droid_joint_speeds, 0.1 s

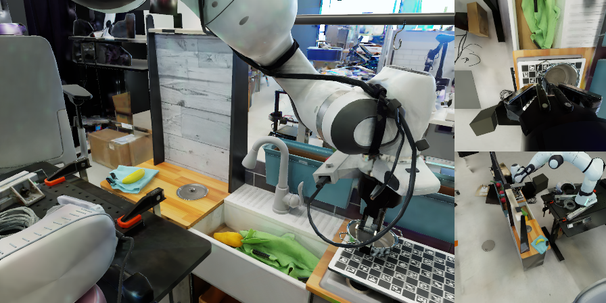R joints -40 69 -1 -64 2 134 47, 570 -481 82, 1 2 -100, 100 2 1, 8. Camera 18 -554 497, 73 56 -40, 61 -80 0

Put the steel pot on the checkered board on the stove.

[0.00, 0.05, 0.00, 0.06, 0.00, -0.02, 0.01, 1.00]
